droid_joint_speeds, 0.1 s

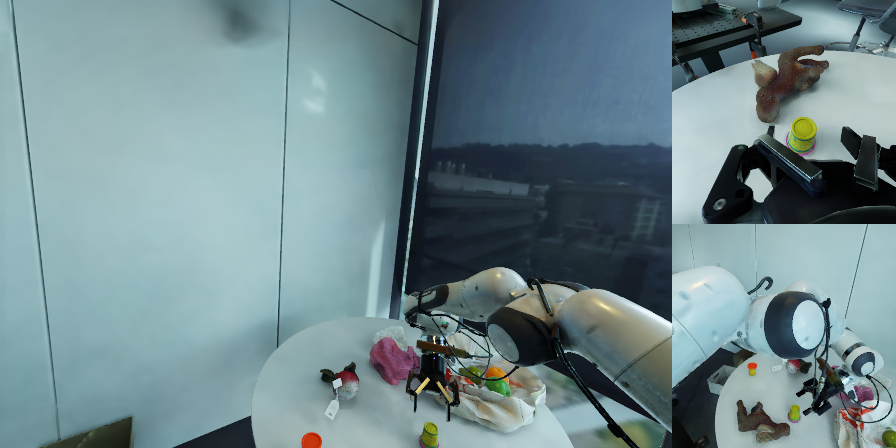R joints 5 67 -20 -64 37 74 13, 538 32 71, -67 46 -58, 57 82 -1, 86. Camera -5 544 702, 94 -32 -15, -31 -95 8

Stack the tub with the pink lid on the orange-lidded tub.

[0.03, 0.09, 0.01, -0.04, 0.03, 0.11, -0.03, 0.18]
